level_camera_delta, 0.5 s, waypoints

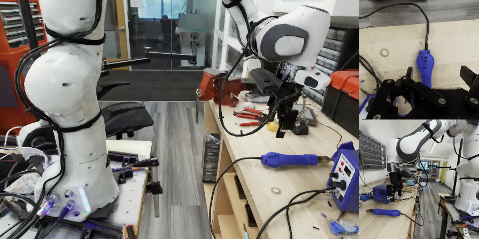R 302 346 637, -6 99 8, 3 -8 100, 88. Camera 481, 1 45 90, 100 -2 0

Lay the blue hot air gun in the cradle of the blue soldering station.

R530546500491494491500
